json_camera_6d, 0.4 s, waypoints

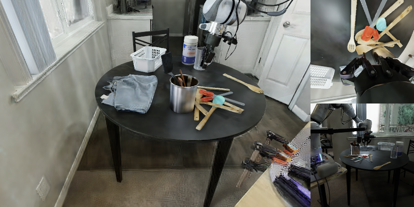R 261 -206 974, -22 85 48, 1 50 -87, 36. Camera 551, 1 -83 -56
{"arm": {"position": [0.261, -0.206, 0.974], "rotation": [0.975, 0.188, 0.118, 0.009, 0.498, -0.867], "gripper": 0.036}}

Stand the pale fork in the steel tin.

{"arm": {"position": [0.306, -0.153, 1.097], "rotation": [0.929, -0.187, -0.319, -0.173, 0.542, -0.822], "gripper": 0.035}}
